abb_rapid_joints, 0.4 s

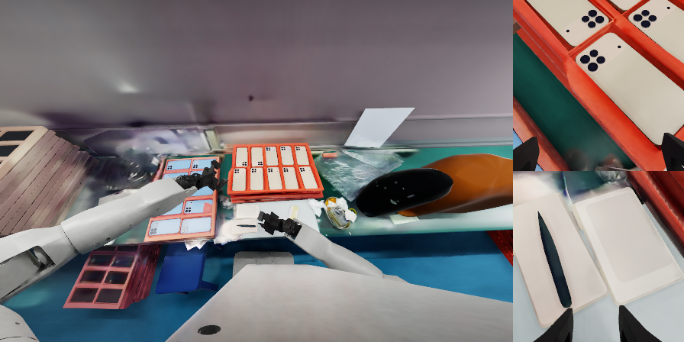R joints 3 -33 52 97 -4 -22 17, 329 34 82, 29 66 -69, 92 -38 3, 31. L joints 31 67 -69 -103 59 19 0, 528 255 234, 54 -44 -72, -63 -78 0, 85. Torso joints -121. Base. Head 0 60. Camera 161 58 929, 51 0 -86, 0 -100 0
T_ROB_R: MoveAbsJ [2.6,-32.9,51.7,97.5,-4.2,-21.9,16.8], vmax, fine, tool0;
T_ROB_R: g_MoveTo 31.1;
T_ROB_L: MoveAbsJ [31.0,67.2,-68.6,-103.4,59.3,18.8,-0.5], vmax, fine, tool0;
T_ROB_L: g_MoveTo 84.6;
Set_torso [-121.2];
Set_base [0.0,0.0,0.0];
Set_head [0.0,59.9];

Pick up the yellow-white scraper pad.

T_ROB_R: MoveAbsJ [10.6,-34.0,44.3,100.4,-9.3,-21.5,5.8], vmax, fine, tool0;
T_ROB_R: g_MoveTo 38.3;
T_ROB_L: g_MoveTo 84.8;
Set_base [0.0,-0.2,0.0];
